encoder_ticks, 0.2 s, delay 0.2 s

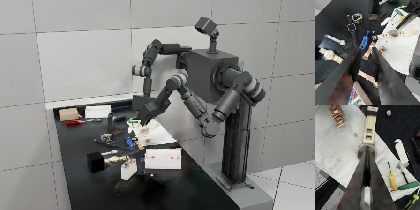R joints 5 109 135 43 -51 53 5, 421 2 56, 14 14 -98, 72 -69 0, 0. L joints -134 -78 123 -108 -51 98 7, 483 200 150, 28 -54 -80, -88 -47 1, 17. Camera 946 1680 811, -32 -88 -34, -94 34 0
2106,3291,3587,2533,1469,2657,2107,0,521,1159,3442,815,1469,3165,2124,17

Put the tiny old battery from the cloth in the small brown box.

2192,3231,3629,2583,1488,2815,2038,50,521,1159,3442,815,1469,3165,2124,16
